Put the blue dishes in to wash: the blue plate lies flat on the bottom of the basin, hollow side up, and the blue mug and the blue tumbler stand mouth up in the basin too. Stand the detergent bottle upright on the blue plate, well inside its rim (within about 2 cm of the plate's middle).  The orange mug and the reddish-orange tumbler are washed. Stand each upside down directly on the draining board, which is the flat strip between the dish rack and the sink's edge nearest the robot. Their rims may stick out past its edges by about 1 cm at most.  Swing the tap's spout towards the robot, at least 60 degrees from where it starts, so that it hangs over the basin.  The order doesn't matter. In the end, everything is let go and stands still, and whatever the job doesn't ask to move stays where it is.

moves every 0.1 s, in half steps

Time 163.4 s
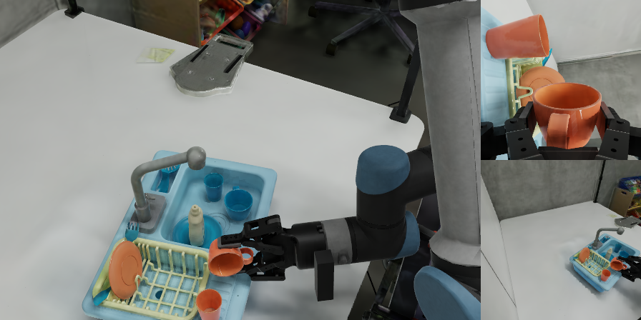C547 R492679365401509491491401505051

R500500500713480520490
R500500502717480522490
R500500502721480522490
R500500502727480522490
R500500502731480521490
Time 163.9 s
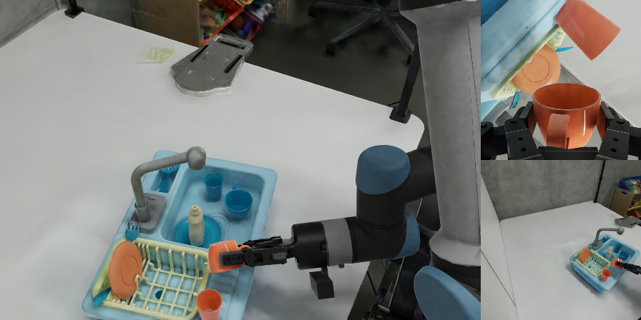C547 R492679365401509490501431427051

R500512502693484519490
R500524502653486516490
R500536502612490511490
R500546502572494506490
R500544502540496503490
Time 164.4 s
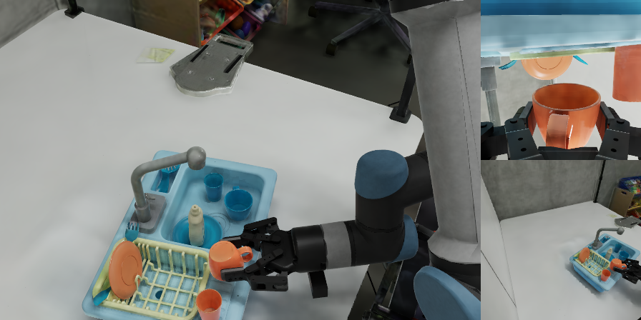C547 R492682365401509490509494401051

R500540502520498501490
R500538502510500502490
R500532502
R500528500
R500522502
